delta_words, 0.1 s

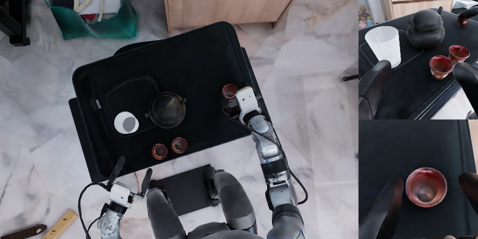R 166 990 199, -33 57 75, 90 -6 44, 62. L -124 955 -23, 36 27 89, 93 -6 -36, 69. Camera 1748, 0 99 12, 100 0 0

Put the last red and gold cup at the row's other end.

R left 5 down 11 away 1 tipaway 0 close 1 L right 0 open 1
